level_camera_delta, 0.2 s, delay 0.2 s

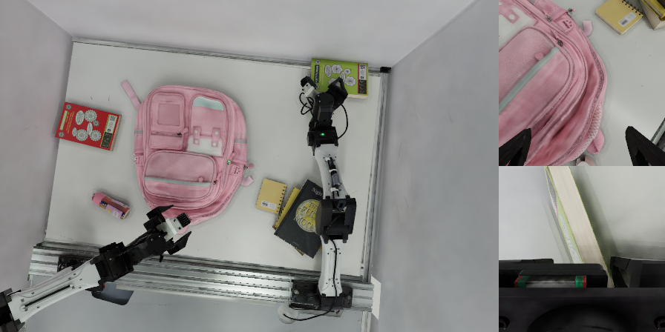R 278 1134 314, 39 49 78, -39 85 -34, 70. L -227 1034 -125, 49 78 39, 54 8 -84, 96. Camera 1174, -1 100 4, 100 1 0

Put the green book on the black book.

R494501521503460482471 L500500500
